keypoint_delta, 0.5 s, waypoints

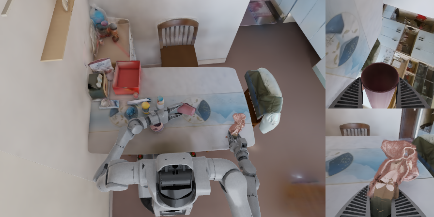R 495 1263 467, 3 46 89, 100 0 -4, 41. L 115 1110 582, 88 18 44, -1 -91 40, 73. Camera 1322, -1 88 47, 100 1 0

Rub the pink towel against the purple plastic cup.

R502523502542499499460499502 L503503486497545490498470515
